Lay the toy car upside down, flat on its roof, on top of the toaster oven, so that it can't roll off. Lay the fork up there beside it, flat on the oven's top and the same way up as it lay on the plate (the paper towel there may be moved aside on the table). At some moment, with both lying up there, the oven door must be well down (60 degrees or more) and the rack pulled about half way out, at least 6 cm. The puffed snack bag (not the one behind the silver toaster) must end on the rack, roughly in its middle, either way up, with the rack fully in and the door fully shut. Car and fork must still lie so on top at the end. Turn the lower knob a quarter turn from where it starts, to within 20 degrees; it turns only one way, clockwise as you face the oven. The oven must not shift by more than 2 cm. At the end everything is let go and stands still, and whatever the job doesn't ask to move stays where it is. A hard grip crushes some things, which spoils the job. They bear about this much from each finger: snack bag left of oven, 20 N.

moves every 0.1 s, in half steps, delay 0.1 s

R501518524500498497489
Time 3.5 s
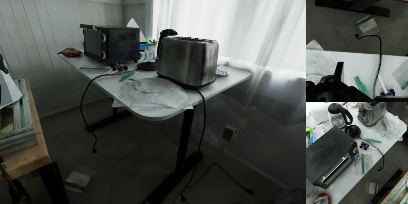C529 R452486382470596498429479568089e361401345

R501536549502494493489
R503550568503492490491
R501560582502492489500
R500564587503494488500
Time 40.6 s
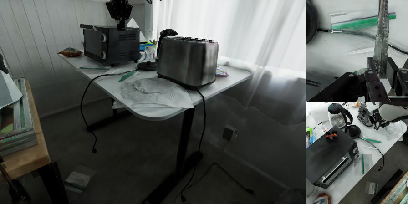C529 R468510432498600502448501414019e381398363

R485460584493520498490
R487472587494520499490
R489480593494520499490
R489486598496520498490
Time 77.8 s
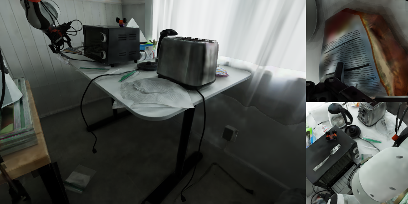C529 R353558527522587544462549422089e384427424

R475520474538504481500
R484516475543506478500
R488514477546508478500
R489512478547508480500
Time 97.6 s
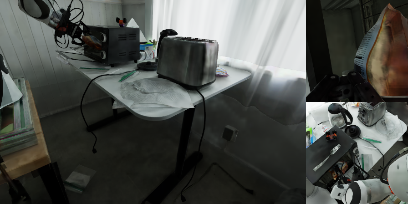C529 R411533500577552536453585478051e380408402

R495504496
R495504496
R495504496
R495504496
R496504495
R496504495
R498504497
R499504496
R499504496500500503521
R499504496500500503521
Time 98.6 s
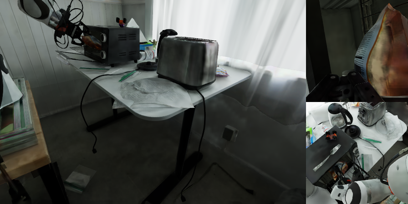C529 R411533500577553536452585477052e380408402

R501502494500500500519
R508490497500502497510
R508486497
R506486498
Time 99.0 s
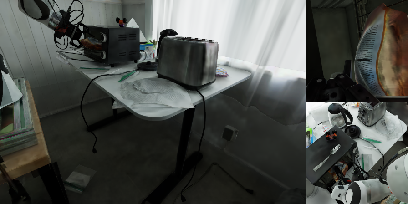C529 R410535500576554536451584476072e380408402

R506486498
R506486498
R506486498
R506488498
R505490496
R502494496
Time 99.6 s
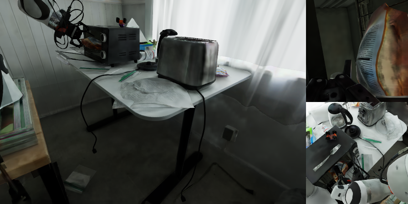C529 R410534500576554537452584477072e380408402

R487498482
R470500470
R454500459
R445498453
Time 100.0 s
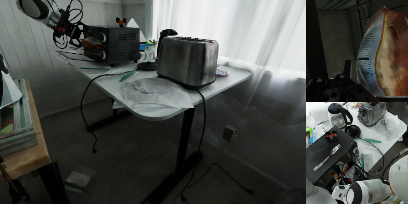C529 R409534498576554536452584476072e379407401

R434498459501498502500
R426498465501494502500
R415502476500488503500
R405506486497484502500
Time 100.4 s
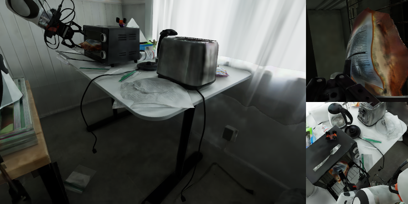C529 R400534493575554537452584474072e376406398

R425504493497488502500
R423508497495488504500
R421508501494486502500
R434508502494486502500
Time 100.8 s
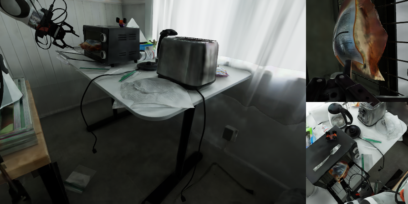C529 R389535492572556542453583469072e374405397

R431512501492486503460
R438516501492488503460
R440520503492488503460
R450520503492490503464
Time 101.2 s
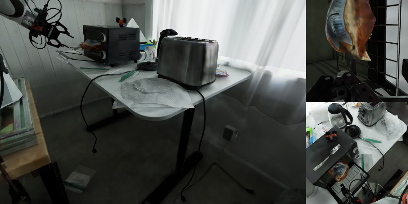C529 R381535492569557546455582465055e372405396

R464530505492492503473
R475536506494496505482
R480540507495496504491
R483540510495496504500
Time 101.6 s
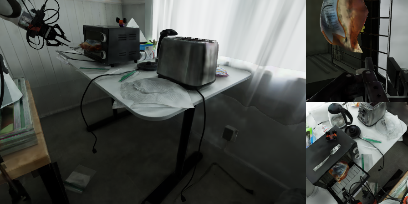C529 R377537491567557546456582462024e372406397

R482538513
R482536519
R482536523
R484530525
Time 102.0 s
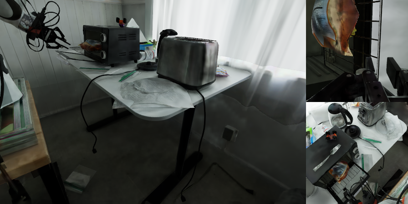C529 R377540490567559545456581460023e372407399

R484526525
R486520525
R486516525
R488514524
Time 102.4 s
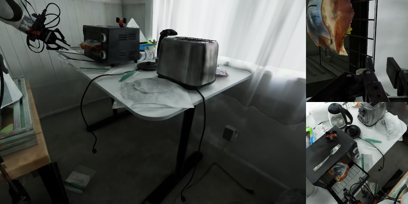C529 R377542490567559545456580459023e372408401

R488514524
R489514518
R492512513
R493508508
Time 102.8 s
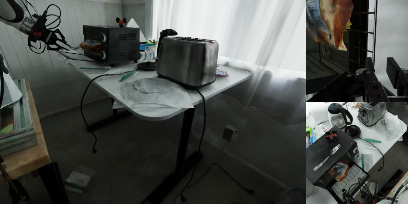C529 R376543492566559546456580460023e372408403

R497502502
hold
R500496497
R500494497
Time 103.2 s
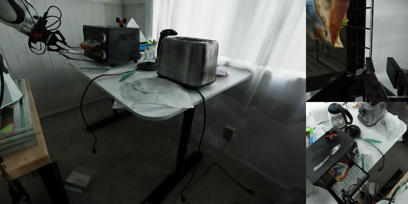C529 R375544493566559546456580460023e372409404

R500494497
R500494497
R502494496
R502496496
R502496496
R502496496
R502496496
R502498496
R502500496
R501500494
